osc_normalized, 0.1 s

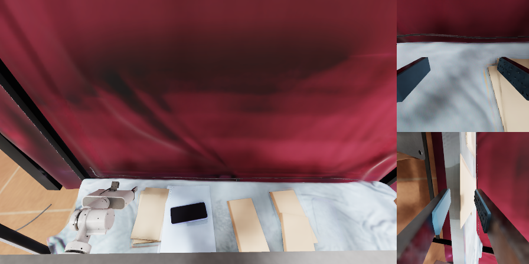R 139 -379 14, 96 17 -23, 24 -5 97, 32. L 495 344 72, 71 -4 -71, -5 -100 0, 94. Base. Camera 57 -2 865, 71 0 -70, -1 -100 -1

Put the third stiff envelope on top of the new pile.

[0.035, 0.001, -0.012, -0.006, -0.002, 0.003, 0.38, 0.000, 0.000, 0.000, 0.000, 0.000, 0.000, -1.00, 0.000, 0.000, 0.000]
